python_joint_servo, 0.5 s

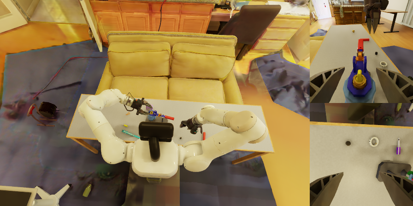R joints 71 -51 -105 -129 -29 -29 -4, 276 -212 356, 3 35 -94, 2 94 35, 59. L joints 168 50 -118 -74 -94 -43 -66, 384 62 384, -21 -90 -37, -97 23 -1, 53. Camera -164 -8 1500, 49 3 -87, 6 -100 0
right.servo_j([1.235, -0.897, -1.824, -2.259, -0.514, -0.506, -0.071])
right.gripper.move(0.059)
left.servo_j([2.929, 0.877, -2.058, -1.300, -1.633, -0.748, -1.154])
left.gripper.move(0.053)

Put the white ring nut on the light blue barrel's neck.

right.servo_j([0.652, -1.373, -1.147, -2.328, -0.255, -0.100, 0.435])
right.gripper.move(0.060)
left.servo_j([2.779, 0.747, -1.891, -1.363, -1.471, -0.702, -1.044])
left.gripper.move(0.070)
